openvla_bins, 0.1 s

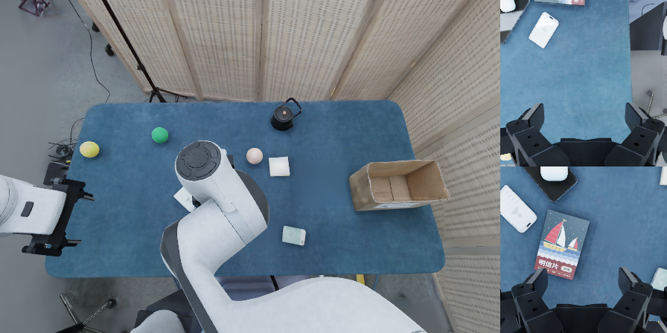R -74 104 638, 1 35 94, 99 -12 3, 75. L -371 117 497, 1 33 94, -10 94 -33, 85. Camera 833, 0 -36 -93

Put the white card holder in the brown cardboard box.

117 126 133 128 122 115 225 124 129 127 128 128 128 255
